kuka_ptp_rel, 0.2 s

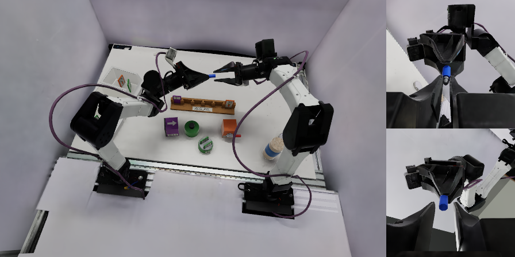R joints 15 104 93 -46 -64 92, 348 -40 297, 0 93 -38, -83 -21 -52, 25. L joints -26 93 45 66 32 -69, 339 4 301, 48 -84 26, -56 -6 83, 11. Camera -198 5 891, 47 3 -88, 11 -99 2

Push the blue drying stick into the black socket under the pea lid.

R: PTP_REL {A1 -0.13, A2 -0.24, A3 -0.38, A4 0.18, A5 0.03, A6 0.02}
R: GRIP(24.3)
L: PTP_REL {A1 0.00, A2 0.11, A3 -0.02, A4 0.17, A5 -0.02, A6 -0.12}
L: GRIP(0.0)
